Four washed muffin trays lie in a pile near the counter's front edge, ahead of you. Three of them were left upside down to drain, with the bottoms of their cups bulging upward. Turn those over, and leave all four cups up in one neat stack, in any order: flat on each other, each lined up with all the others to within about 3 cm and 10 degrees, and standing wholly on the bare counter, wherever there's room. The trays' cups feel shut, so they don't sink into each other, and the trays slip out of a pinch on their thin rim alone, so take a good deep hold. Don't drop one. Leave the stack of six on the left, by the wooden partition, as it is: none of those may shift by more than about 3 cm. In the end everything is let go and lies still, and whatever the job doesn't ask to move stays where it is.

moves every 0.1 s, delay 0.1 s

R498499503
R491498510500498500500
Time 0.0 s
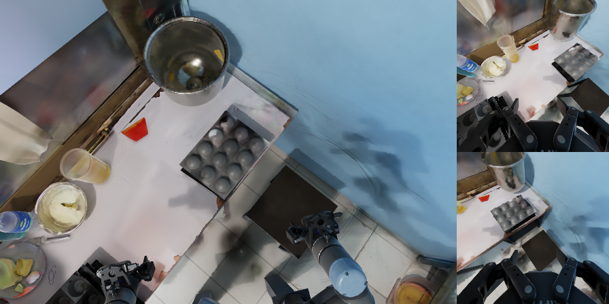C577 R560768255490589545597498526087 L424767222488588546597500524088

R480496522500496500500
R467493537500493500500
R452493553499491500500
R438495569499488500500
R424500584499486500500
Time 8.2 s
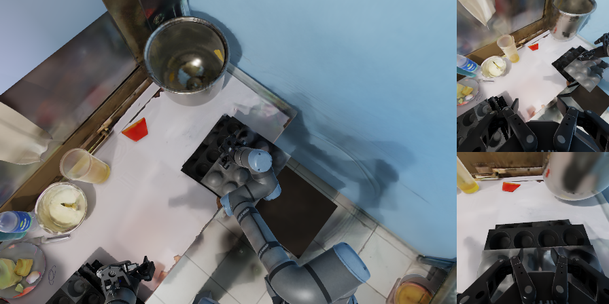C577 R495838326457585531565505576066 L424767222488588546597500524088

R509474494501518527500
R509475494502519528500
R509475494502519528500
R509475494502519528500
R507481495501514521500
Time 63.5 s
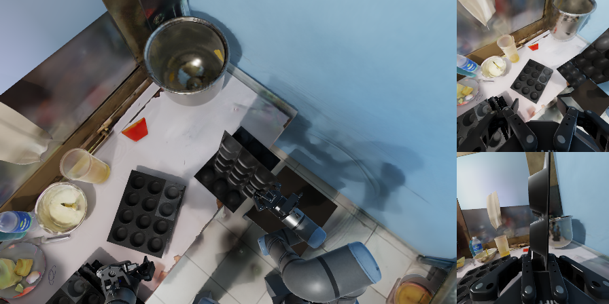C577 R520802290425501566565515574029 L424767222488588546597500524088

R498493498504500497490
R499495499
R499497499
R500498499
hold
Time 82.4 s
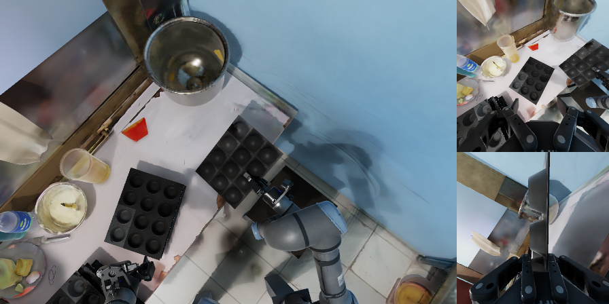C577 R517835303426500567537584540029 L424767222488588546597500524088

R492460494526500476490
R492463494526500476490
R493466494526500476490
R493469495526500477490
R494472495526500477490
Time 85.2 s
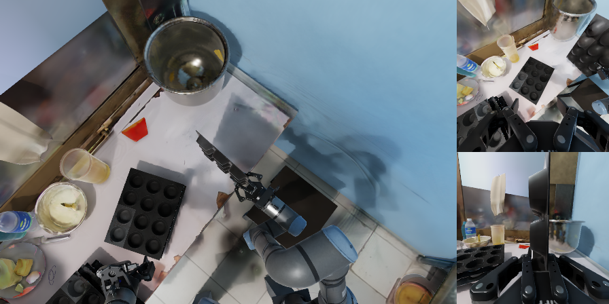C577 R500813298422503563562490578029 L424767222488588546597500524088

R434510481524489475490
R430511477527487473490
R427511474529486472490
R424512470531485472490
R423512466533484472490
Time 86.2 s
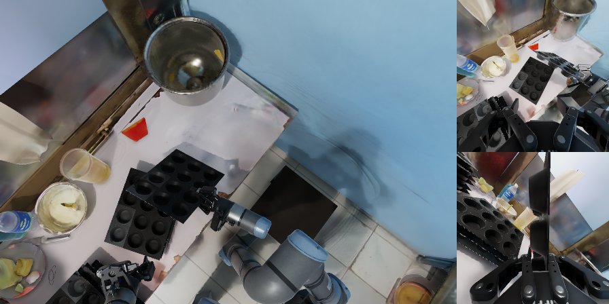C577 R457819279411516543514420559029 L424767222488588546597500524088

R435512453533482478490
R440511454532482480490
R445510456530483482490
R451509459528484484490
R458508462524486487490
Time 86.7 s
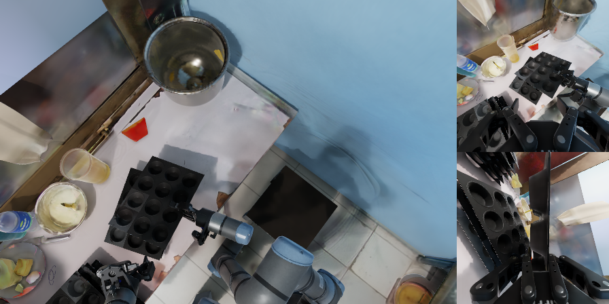C577 R439822266408523533487405529029 L424767222488588546597500524088

R465507467521488489490
R472506473517490492490
R480504481512493494490
R486503488508496496490
R492502493504498498490
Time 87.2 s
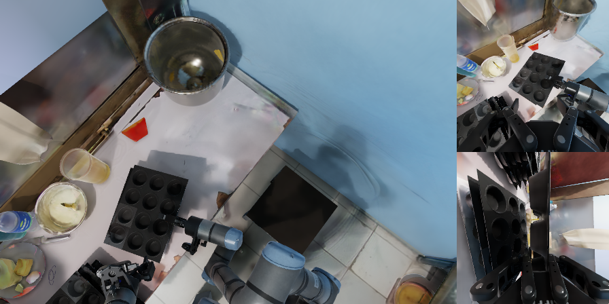C577 R431824257407525527476403509029 L424767222488588546597500524088

R495501496
R497501498
R498500499
hold
hold
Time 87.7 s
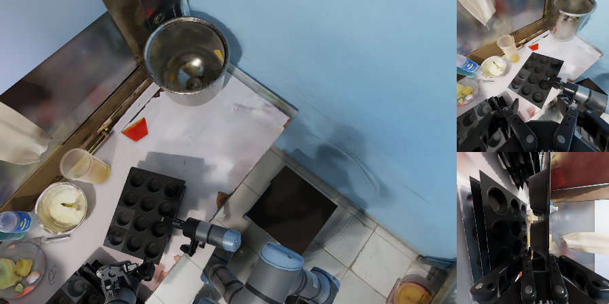C577 R429824256407526527475403507029 L424767222488588546597500524088

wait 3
R500507500
R501513500
R501518500
R501522500
R500518500
R500519500
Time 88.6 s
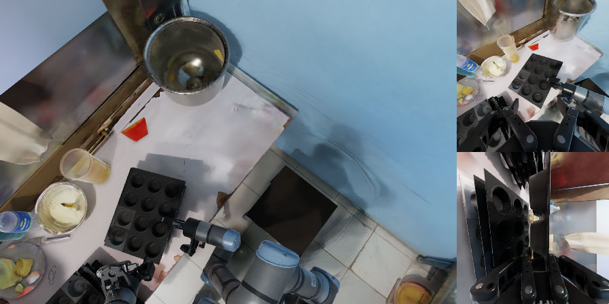C577 R429829256407526527475403507029 L424767222488588546597500524088

R500519500
R500521500
R500523500
R501519500
R500515501498500492514
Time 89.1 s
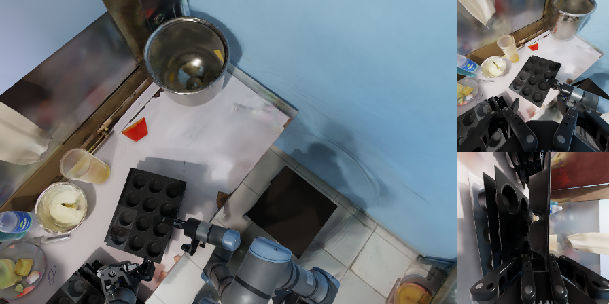C577 R429835256407526527475403507029 L424767222488588546597500524088

R499511501496500484511
R499509501494500477524
R501507500492500472524
R504509498491500470537
R505506498491500469527
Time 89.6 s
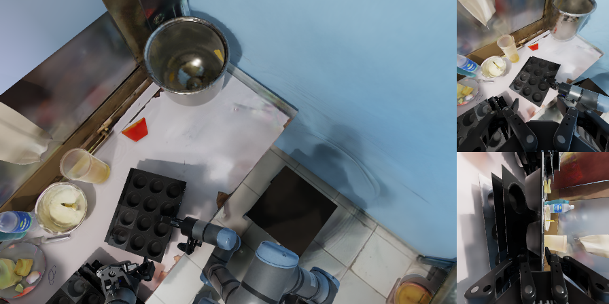C577 R429838257414545525457411512049 L424767222488588546597500524088

R503507498490499469532
R499507499490499468530
R500509499490499468523
R502509499491500468519
R509509497492500471508
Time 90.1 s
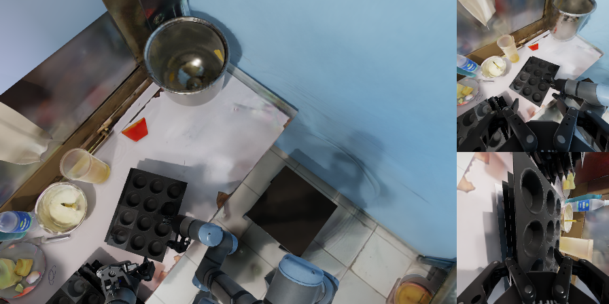C577 R429841256434573519430431520082 L424767222488588546597500524088

R515509495493500474505
R516507495494500480500
R508504497496500486500
R498502500497500492500
R488501503499500496500
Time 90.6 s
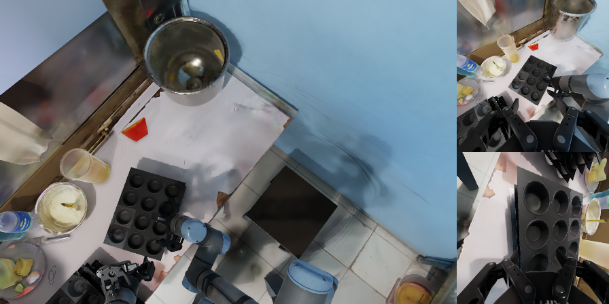C577 R432843255452587514417450524087 L424767222488588546597500524088

R482500505
R485502504
R489502503
R506492498500500501500
R521482494501500503500
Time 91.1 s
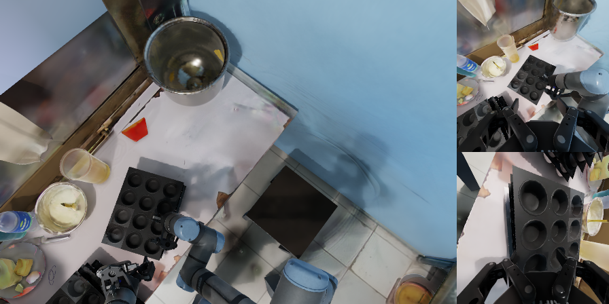C577 R428843257453587514416451524087 L424767222488588546597500524088

R527469492503500511500
R530459492505500518500
R528453492507500524500
R527449492508500528500
R520460494507500522500
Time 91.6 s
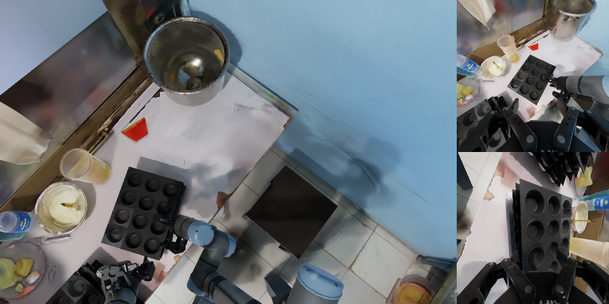C577 R435832255440578517425437522087 L424767222488588546597500524088

R514472496505500516500
R509484497503500509500
R505492498501500505500
R503497499
R502499500
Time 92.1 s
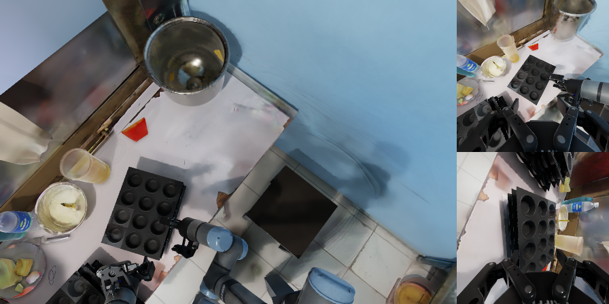C577 R438825254430568520434427519087 L424767222488588546597500524088

hold
hold
hold
hold
hold
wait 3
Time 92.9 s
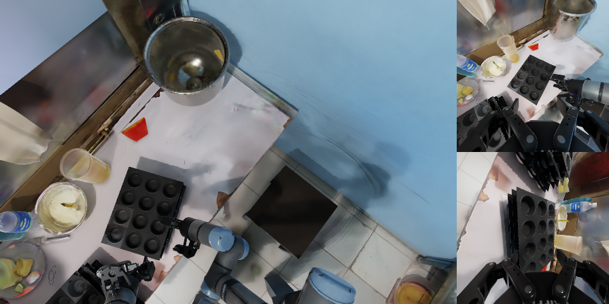C577 R439825254430568520435427519087 L424767222488588546597500524088

hold
hold
hold
hold
hold
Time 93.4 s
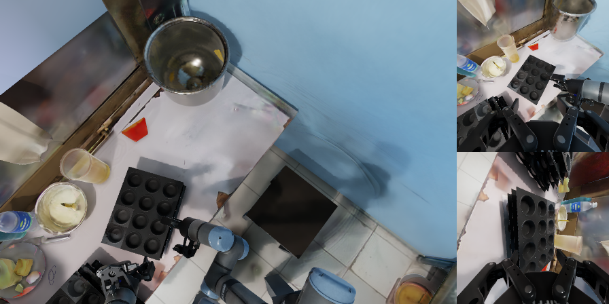C577 R438825254430568520435427519087 L424767222488588546597500524088

hold
hold
hold
hold
hold
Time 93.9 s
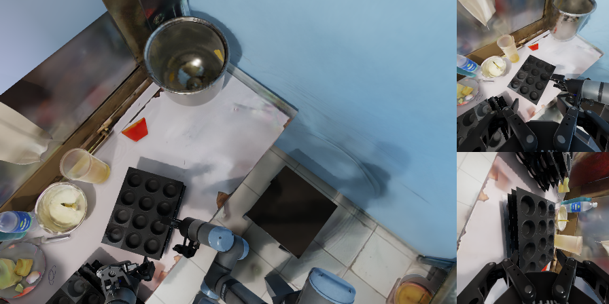C577 R438825254430568520435427519087 L424767222488588546597500524088

done
